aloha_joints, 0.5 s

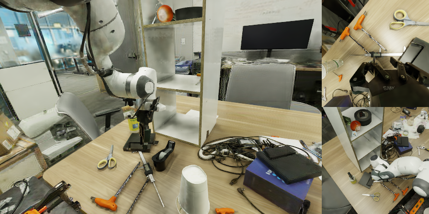R joints 6 44 4 -104 -3 130 50, 543 93 109, -33 -6 -94, 58 78 -25, 54. Camera 118 -332 563, 74 54 -41, 56 -83 -7
[0.106, 0.773, 0.064, -1.813, -0.050, 2.272, 0.869, 0.68]

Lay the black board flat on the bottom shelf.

[0.110, 0.856, 0.061, -1.635, -0.001, 2.299, 0.952, 0.68]
